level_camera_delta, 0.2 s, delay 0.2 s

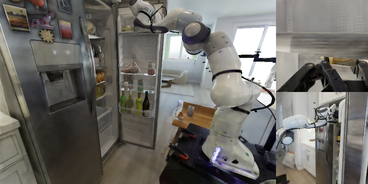R 78 -235 1167, 35 32 88, -93 0 38, 39. Camera 1254, 1 30 95, 100 -2 0

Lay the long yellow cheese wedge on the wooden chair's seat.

R506503496499502500461
